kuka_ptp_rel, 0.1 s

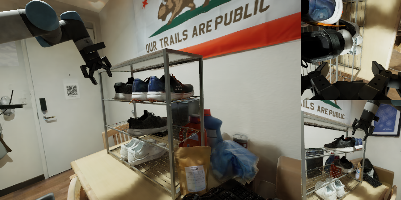R joints -196 -96 78 -94 -84 72, 537 15 545, 39 0 -92, -92 -6 -39, 85. Camera 222 -645 506, 69 72 -12, 71 -70 -7

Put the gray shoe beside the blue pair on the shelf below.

PTP_REL {A1 0.04, A2 -0.06, A3 0.11, A4 -0.08, A5 -0.09, A6 -0.03}
